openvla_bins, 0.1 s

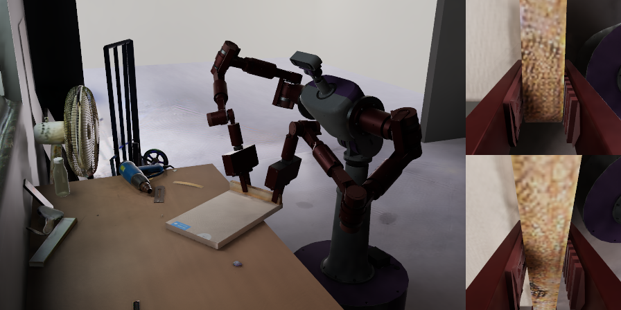R 56 131 1929, 21 96 17, 62 -26 74, 18. L 167 164 1848, -17 87 46, 62 -27 74, 18. Base. Camera 832, 0 -94 -34

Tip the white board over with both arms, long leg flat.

128 128 128 128 128 128 50 128 128 128 128 128 128 51 128 128 128
